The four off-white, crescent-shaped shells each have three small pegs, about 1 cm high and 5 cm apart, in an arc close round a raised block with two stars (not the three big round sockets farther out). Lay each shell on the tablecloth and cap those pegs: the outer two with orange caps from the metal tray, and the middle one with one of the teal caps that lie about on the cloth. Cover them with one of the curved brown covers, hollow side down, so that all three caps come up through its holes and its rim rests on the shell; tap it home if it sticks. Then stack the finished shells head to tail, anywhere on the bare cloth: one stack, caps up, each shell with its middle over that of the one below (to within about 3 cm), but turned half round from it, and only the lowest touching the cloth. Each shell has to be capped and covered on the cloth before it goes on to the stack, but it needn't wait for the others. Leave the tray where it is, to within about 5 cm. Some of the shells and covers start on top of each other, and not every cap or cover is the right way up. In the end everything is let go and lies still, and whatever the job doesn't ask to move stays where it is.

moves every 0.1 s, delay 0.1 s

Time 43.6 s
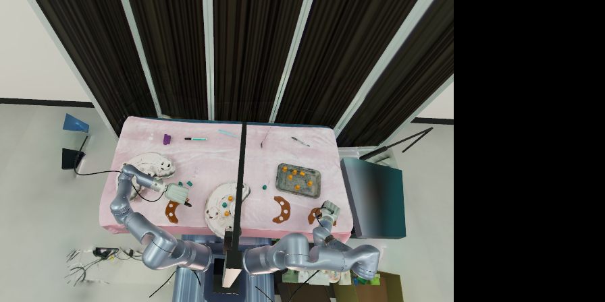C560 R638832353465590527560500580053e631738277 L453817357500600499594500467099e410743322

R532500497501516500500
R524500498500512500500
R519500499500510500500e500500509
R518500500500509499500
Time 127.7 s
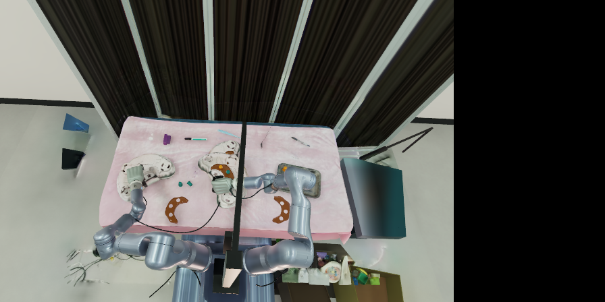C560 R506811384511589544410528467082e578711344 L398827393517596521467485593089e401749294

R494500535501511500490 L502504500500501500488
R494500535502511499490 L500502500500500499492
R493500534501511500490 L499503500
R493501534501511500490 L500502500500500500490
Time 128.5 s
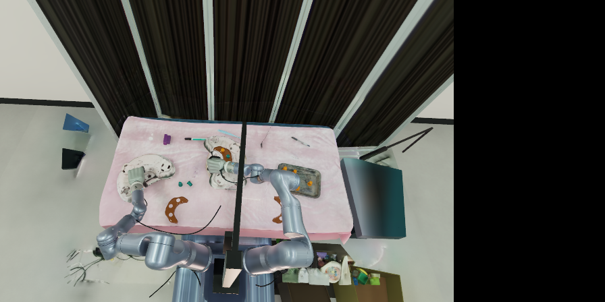C560 R502813411523588540404527495082e566719346 L399830393517596521467486593070e402752294

R500523505 L500495500500500500483
R501521501 L499495500500500500483
R502514501 L498496501
R502510501 L500493500
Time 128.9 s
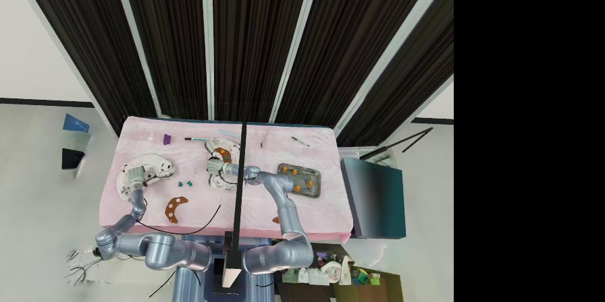C560 R501821412524588540404528497082e562727346 L399829393517596521467486593070e402750294

R502508502 L499490500
R502508501 L498490500
R502508501 L497492499
R502507501 L498492499
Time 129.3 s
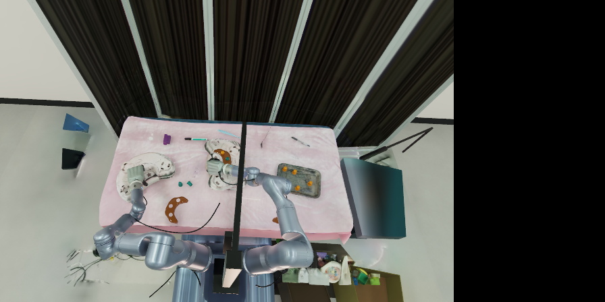C560 R501824412524588540404528497082e562730346 L399826393518596521468486594070e400748294

R503507501 L498493499
R503506501 L498496499
R503506501 L499498499
R502505500
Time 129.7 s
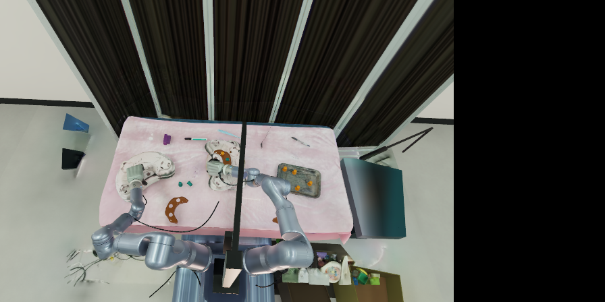C560 R501825413524588540404528497082e561732345 L399824393518596521468486594070e400746294

R502504500
R502503499
R502503499
R502503499
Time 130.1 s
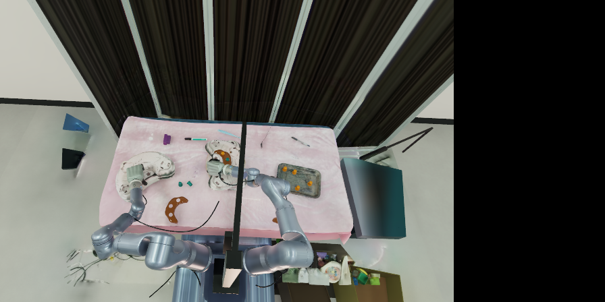C560 R501826413524588541404528497082e561733345 L399823393518596521468486593070e400746294

R502503499
R502502499
R502502499
R502502499
R502502499
R502502499
R502502500
R501502500
R501502500
R502501500
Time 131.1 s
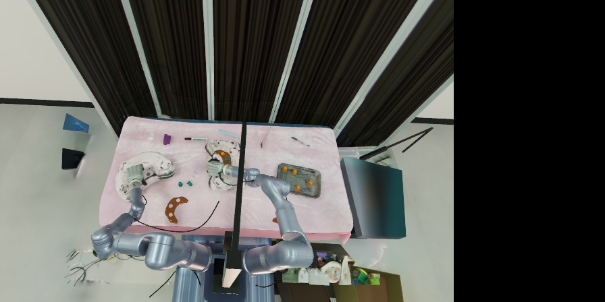C560 R501826413524588541404528497082e561733345 L399823393518596521467486593070e400746294

R502501500
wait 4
R501501500500500500527
R501501500500500500527
R501500500500500499514 L501488500
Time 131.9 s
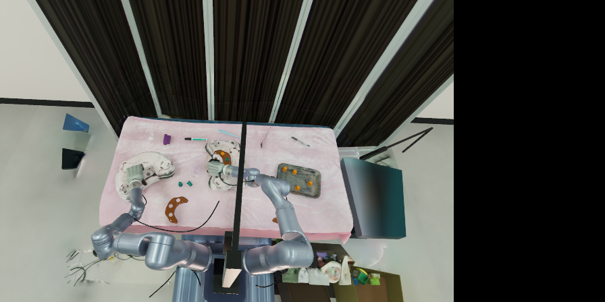C560 R502826413524588540404528497090e561733345 L399823393518596521467486593070e399746294

R498497501 L501476499
R497481501 L507479494501502500490
R497467501 L514487489500504500490
R500462503500502503500 L521496482499506500490
